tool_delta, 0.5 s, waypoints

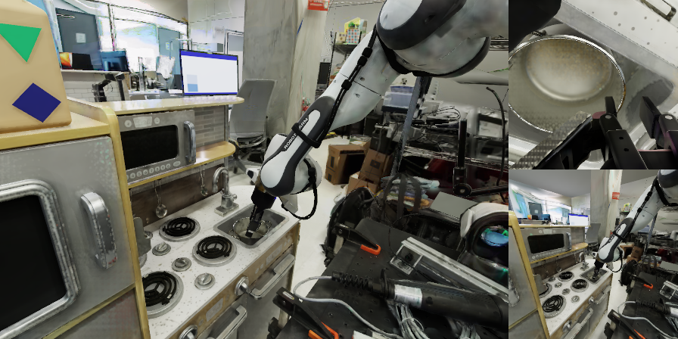R 12 488 690, -27 96 3, -12 0 -99, 26. Camera 511, 2 36 93, 100 -5 0

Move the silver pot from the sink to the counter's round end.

R505499540500500500500
